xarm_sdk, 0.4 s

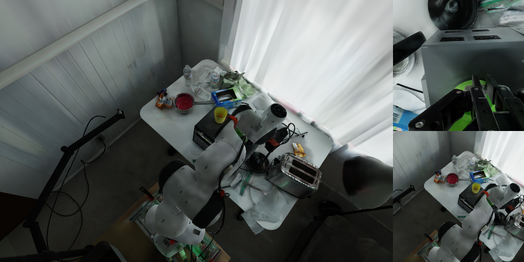R 565 12 270, 0 9 -100, -100 1 0, 15. Camera 40 -86 1268, 32 32 -89, 70 -72 0
arm.set_servo_cartesian([564.8, 12.2, 269.6, 179.8, 5.3, -90.4])
arm.set_gripper_position(141)

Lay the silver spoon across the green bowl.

arm.set_servo_cartesian([559.2, 13.5, 256.1, 179.9, 5.6, -90.3])
arm.set_gripper_position(0)
